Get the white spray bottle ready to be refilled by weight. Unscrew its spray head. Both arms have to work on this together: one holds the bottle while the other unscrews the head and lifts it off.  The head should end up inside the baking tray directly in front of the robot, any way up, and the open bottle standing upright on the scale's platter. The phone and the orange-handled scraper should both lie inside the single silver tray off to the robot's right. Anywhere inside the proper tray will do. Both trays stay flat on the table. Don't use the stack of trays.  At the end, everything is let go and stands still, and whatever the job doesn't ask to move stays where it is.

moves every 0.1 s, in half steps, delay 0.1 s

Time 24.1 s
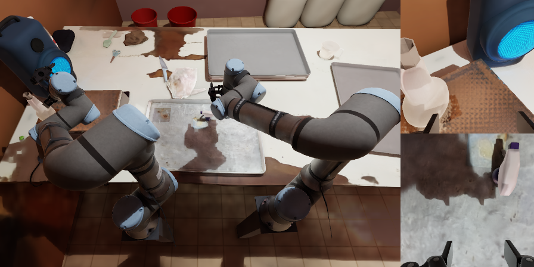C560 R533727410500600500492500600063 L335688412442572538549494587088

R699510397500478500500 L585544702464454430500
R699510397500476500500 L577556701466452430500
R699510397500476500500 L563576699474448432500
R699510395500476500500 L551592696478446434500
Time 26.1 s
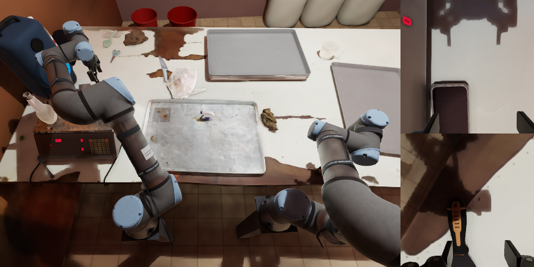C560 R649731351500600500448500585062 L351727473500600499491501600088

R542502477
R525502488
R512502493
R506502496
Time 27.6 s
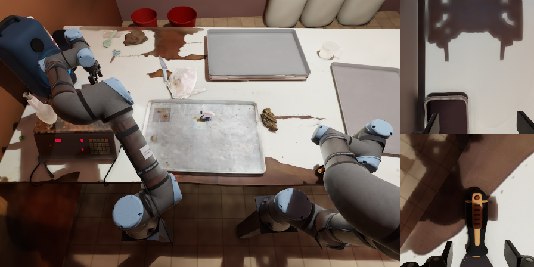C560 R655741347500600500446500584062 L347738473499600500491500600088

R494586498 L484622497
R496562498 L490596497
R496544498 L496574498
R498526498 L498548498
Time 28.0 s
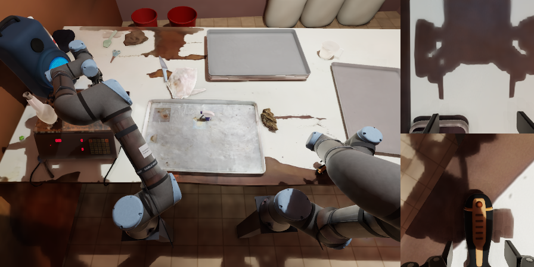C560 R654752347500600500446500584062 L345752473499600500491500600088

R498514500 L498530498
R498508500500502500460 L500518498
R498504500500502500460 L500512498
R498502500500502500460 L500508498
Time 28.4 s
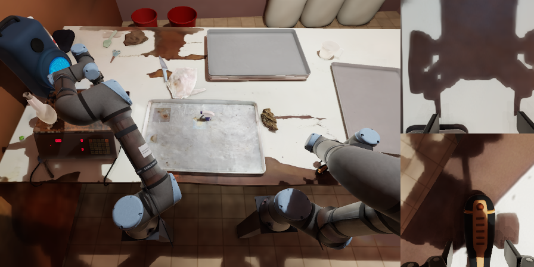C560 R654754347500600500446500584062 L344756473499600500491500600088

L500506498
R498500500500500500460 L500504498
R498500500500500500462
R498500500500500500469
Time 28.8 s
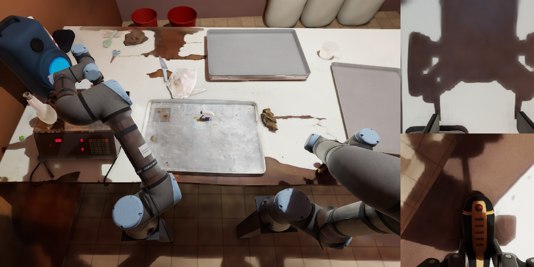C560 R654754347500600500447500585032 L345757473499600499491501600088

R500500500500500500469
R500500498500500500469
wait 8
R500482498 L516500501
R500464498 L532500502
R504430502500498500490 L560500506
R512402507 L584496509
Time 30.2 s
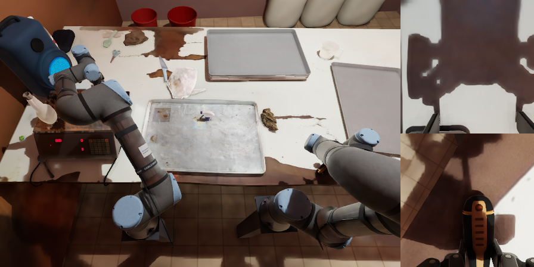C560 R654753347500600500447500585032 L346757472500600499491501600088

R533404516500492500490 L600494510
R554414526500486500490 L612496511
R595438544500476500490 L615496511
R632460559500466500490 L617496512
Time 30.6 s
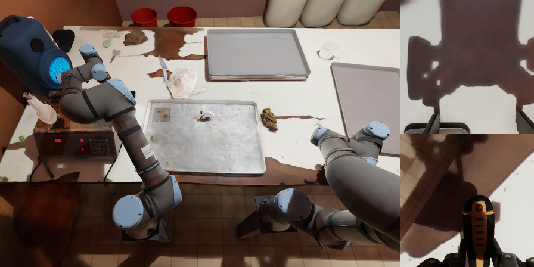C560 R657743348500600500445500583032 L357757473500600499491501600088

R664478575500460500490 L619496512
R685488582500454500490 L619496512
R699494589500452500490 L616496509
R707498592500450500490 L612496509
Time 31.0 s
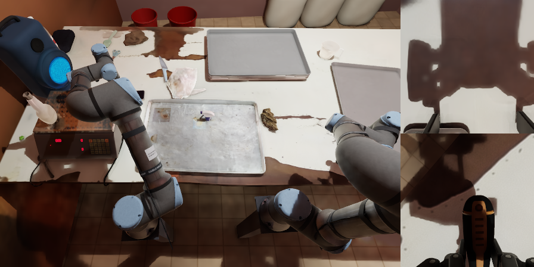C560 R675739357500600500432500574032 L370757475500600499491501600088

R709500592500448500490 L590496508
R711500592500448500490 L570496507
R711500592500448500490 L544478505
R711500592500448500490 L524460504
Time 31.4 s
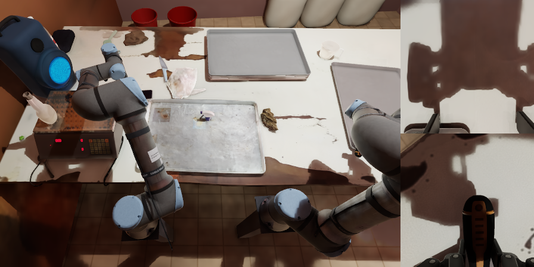C560 R699739368500600500418500558029 L382757476500600499491501600088

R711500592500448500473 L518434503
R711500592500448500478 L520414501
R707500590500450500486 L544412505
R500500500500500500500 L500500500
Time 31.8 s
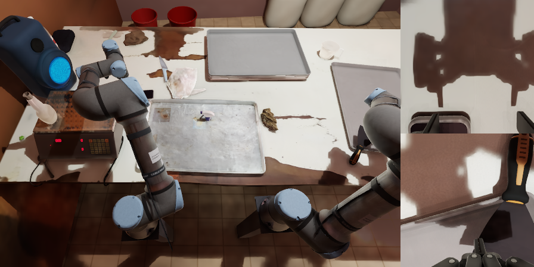C560 R724739380500600500408500539000 L384752476500600499491501600088

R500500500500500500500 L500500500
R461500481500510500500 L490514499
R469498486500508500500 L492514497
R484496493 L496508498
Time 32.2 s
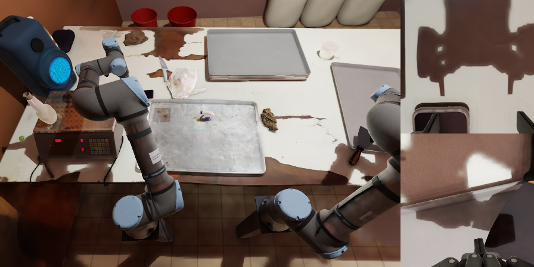C560 R729739382500600499407500536001 L385749476499600499491501600088

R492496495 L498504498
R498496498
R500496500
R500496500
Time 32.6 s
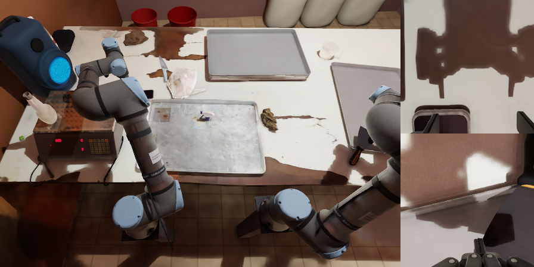C560 R727739381500600499407500537001 L385750476500600499491501600088

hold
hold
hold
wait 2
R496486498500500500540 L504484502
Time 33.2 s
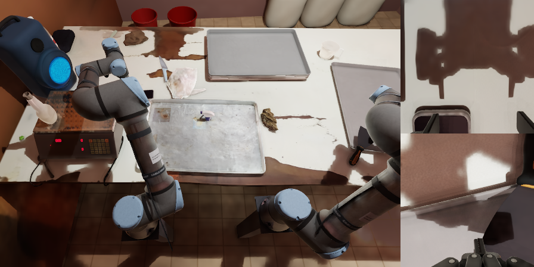C560 R727739381500600499407500537001 L385750476500600499491501600088

R492472493500500500540 L508470505
R481454487502500498540 L532458506
R473442480504502498540 L552446509
R452452465510508495540 L573446493
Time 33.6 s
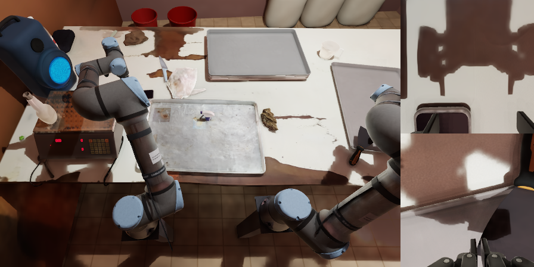C560 R726736381500600500407500537017 L386748476500600499491501600088

R435466454514514493532 L588448478
R406486432525524486517 L581458453
R381502414531532482516 L572468435
R370510405535534480512 L552476437
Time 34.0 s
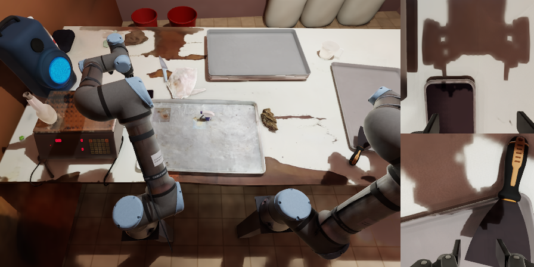C560 R719731376504600505409501542048 L395743473500600499491501600088

R366514401537536480500 L536482444
R381514412533532482500 L523488461
R399514425529528486500 L514492477
R425510445521520489500 L507494488
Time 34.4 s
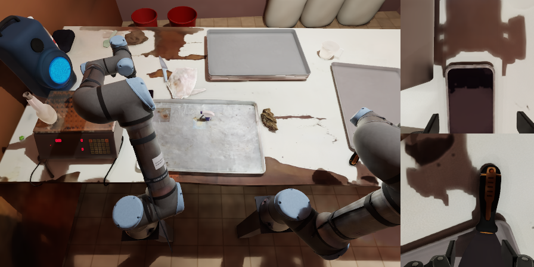C560 R704732364513597519416501554057 L400741467500600499491501600088

R446508462514514493500 L504494496
R467504478510508495500 L502494500
R481504487506504496500 L502496502
R490502493
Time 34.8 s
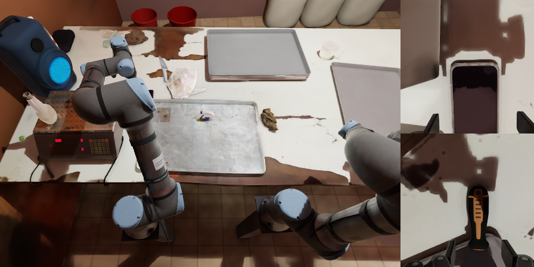C560 R697733359518595524420500560057 L400740465500600499491501600088

R496502498
hold
hold
hold
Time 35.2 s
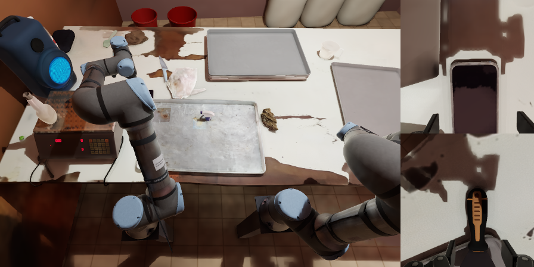C560 R696733358519595525420500560057 L401740466500600499491501600088

hold
hold
L500504498
L500504498
hold
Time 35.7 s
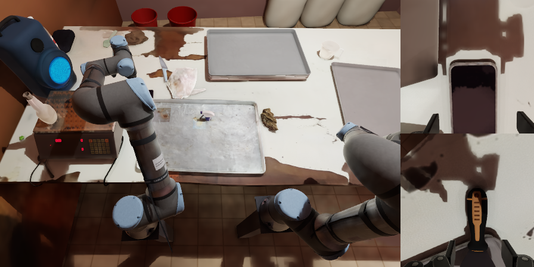C560 R696733358519595526420500560057 L401740466499600500491500600088

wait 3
R502518504496498504500
R503536508494496506500
R507568516492494505500
R511594523492494505500
